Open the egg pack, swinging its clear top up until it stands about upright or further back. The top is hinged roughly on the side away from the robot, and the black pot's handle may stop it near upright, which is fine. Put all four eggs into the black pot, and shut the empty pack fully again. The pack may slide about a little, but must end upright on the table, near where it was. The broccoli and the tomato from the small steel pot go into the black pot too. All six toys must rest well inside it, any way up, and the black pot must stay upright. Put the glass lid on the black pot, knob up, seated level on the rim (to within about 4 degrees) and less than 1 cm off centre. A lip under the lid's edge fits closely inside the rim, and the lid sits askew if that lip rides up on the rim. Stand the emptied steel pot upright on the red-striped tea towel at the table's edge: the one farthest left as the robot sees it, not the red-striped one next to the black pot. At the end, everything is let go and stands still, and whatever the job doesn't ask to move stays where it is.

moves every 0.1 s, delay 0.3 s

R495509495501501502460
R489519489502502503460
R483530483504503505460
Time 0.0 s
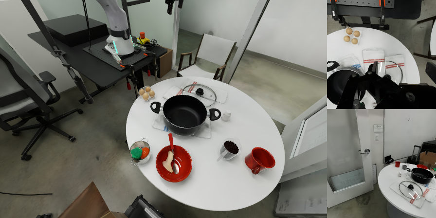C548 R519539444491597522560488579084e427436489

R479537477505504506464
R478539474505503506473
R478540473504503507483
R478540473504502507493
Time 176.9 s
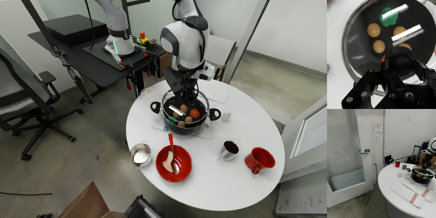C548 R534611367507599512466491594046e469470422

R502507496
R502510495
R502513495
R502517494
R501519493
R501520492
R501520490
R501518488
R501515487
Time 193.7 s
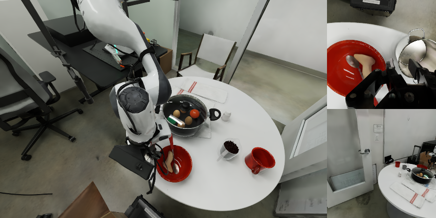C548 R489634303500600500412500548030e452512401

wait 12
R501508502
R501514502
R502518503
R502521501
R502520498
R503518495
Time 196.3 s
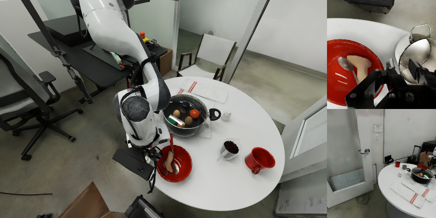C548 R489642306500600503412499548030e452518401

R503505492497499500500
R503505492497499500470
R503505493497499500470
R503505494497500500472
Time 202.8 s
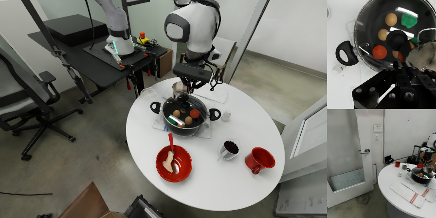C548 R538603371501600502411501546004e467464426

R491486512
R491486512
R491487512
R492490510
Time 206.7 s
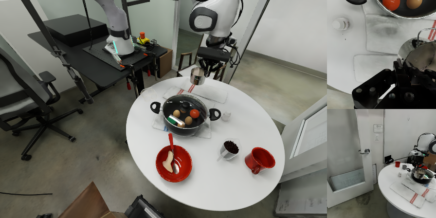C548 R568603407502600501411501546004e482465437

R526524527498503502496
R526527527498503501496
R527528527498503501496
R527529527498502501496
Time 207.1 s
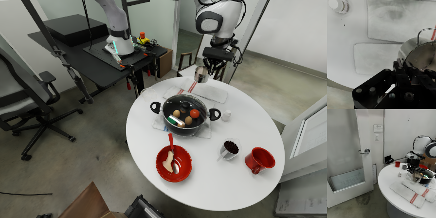C548 R577608418502600502411500545004e488470439

R526531525498502500496
R526533524497502500496
R521538518497502500496
R517542513497502500496
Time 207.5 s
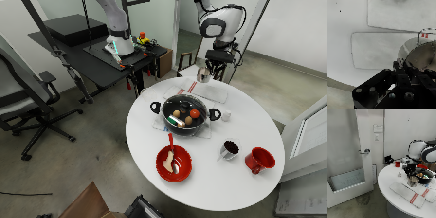C548 R584616427501600502411499546004e495476441

R512533506498502500496
R508532500498502500496
R506529496498502500496
R505523495497502500496
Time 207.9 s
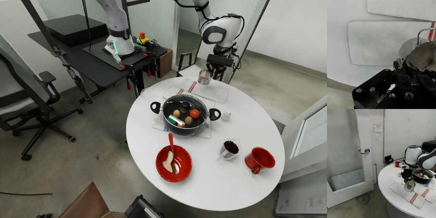C548 R589626434500600502411499546004e502484443

R505522497497502499496
R504519499497502499496
R504515500497502500496
R503514500497502500496
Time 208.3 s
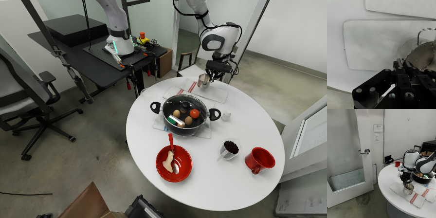C548 R590634434500600503411499546004e504491443

R503512499497502500496
R503511499497501500496
R503511499497501500496
R503511499497501500496
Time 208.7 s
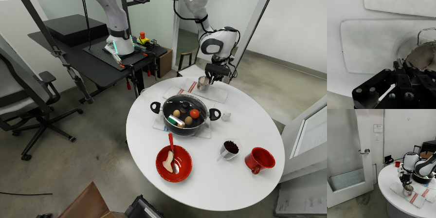C548 R590639434500600503411499546004e505495443

R502511499497502500496
R502509499497502500496
R502506499497501500496
R502503499
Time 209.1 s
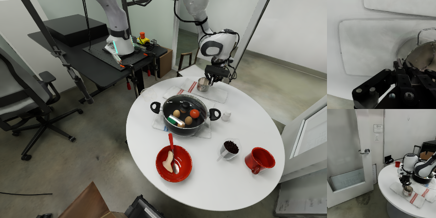C548 R590641434500600502411499546004e506497443

R502502499
R502501499
R501501499
hold
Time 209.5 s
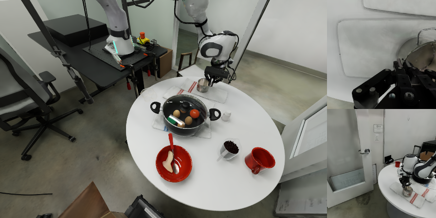C548 R590643434500600502411499546004e507499443

hold
hold
hold
hold
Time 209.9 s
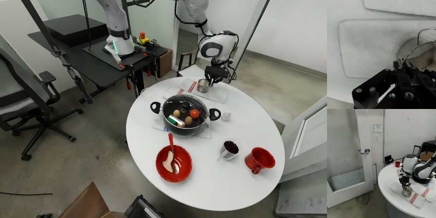C548 R591643434500600500412500547004e507499444

hold
hold
hold
hold
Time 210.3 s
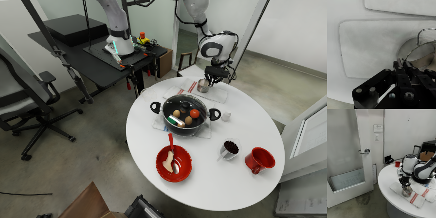C548 R591643434500600499412500547004e508499445

R499499501501500500526
R499499500501500500526
R499499500501500500525
R499499501501500500515
R499499501501500500506
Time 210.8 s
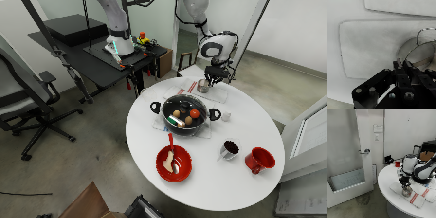C548 R591643434500600499412500547009e508499445

hold
hold
hold
hold
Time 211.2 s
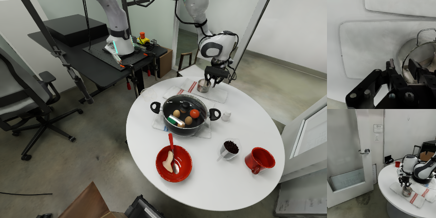C548 R591643433500600499412500547030e508499444

hold
hold
hold
R498488501
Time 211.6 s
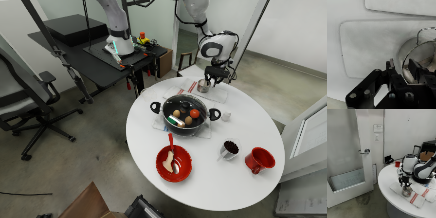C548 R591643434501600500412500548030e507498444

R498476501
R497459500
R495446500
R493440500
R490438501
R489444502
R488451503
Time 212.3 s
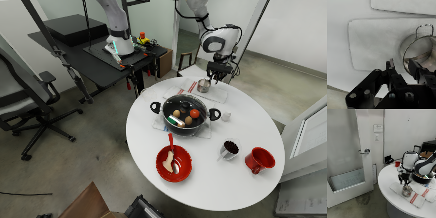C548 R593633433502600500412502548030e505492444

R488461504
R489468504
R491480503
R492489503
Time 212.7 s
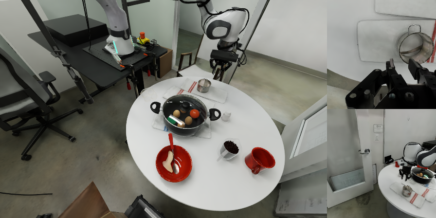C548 R593617433502600499412502547030e501481445

R493495502
R494498503
R496498502
R497497502
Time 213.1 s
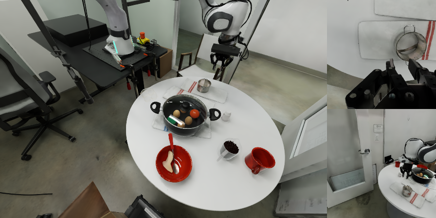C548 R592611433501600499412502547030e498476446

R498497501
R498497501
R499498500
hold
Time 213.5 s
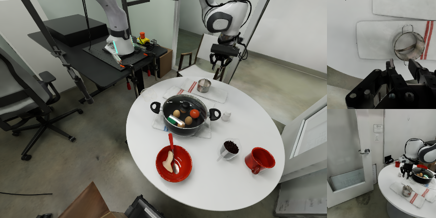C548 R591611434501600500412501547030e498476446

hold
hold
hold
hold
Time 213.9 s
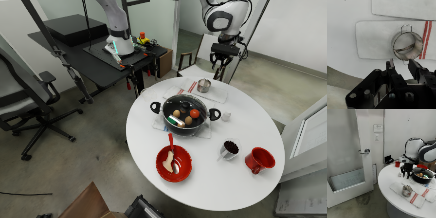C548 R591610434500600500412500547030e498475446

hold
hold
hold
hold
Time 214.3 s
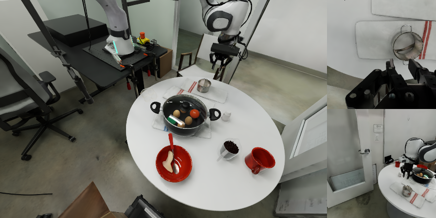C548 R591611434500600500412500547030e498475446

hold
hold
hold
hold
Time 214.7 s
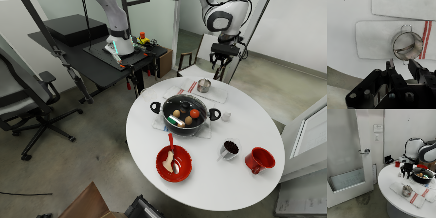C548 R591611434500600500412500547030e498475446

hold
hold
hold
hold
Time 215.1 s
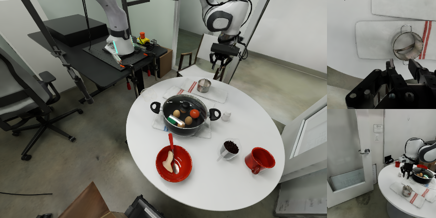C548 R591611434500600500412500547030e498475446

done
